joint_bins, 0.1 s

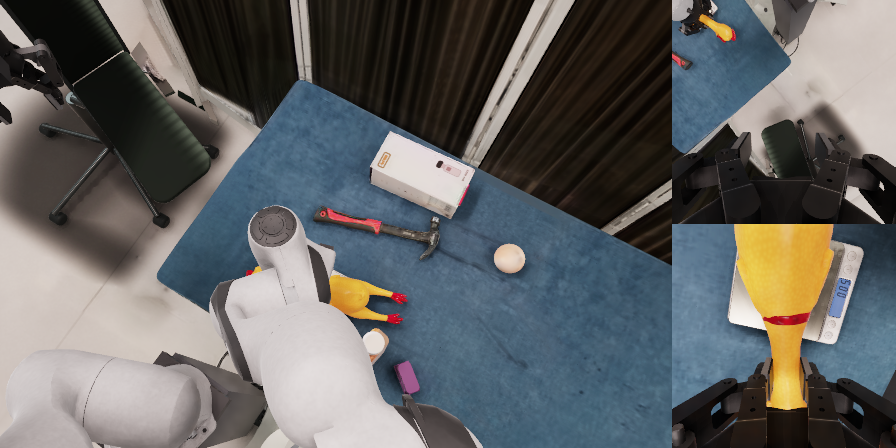R joints 59 23 -5 -128 4 150 78, 317 191 61, -1 -1 -100, -95 -32 1, 23. L joints 23 -34 16 -119 9 86 120, 253 522 510, 0 0 -100, -79 61 0, 58. Camera 161 -19 1092, 28 18 -94, 55 -84 0

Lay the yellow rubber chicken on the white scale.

128 130 128 129 128 129 128 0 128 128 128 128 128 128 128 173
